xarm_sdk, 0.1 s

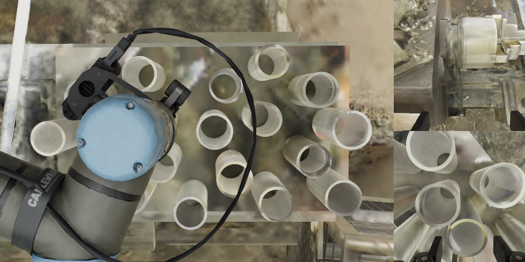R 654 -715 182, 0 0 -100, 77 -64 0, 60. L 375 343 441, 48 -1 -88, -1 -100 0, 88. Camera 699 -793 1008, -7 2 -100, -1 -100 -2
right.set_servo_cartesian([654.2, -715.1, 182.3, 179.8, 0.1, 49.9])
right.set_gripper_position(580)
left.set_servo_cartesian([375.1, 343.2, 441.1, 179.8, -28.8, -0.4])
left.set_gripper_position(850)

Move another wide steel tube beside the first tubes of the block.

right.set_servo_cartesian([662.5, -712.7, 196.1, 179.9, 0.1, 46.5])
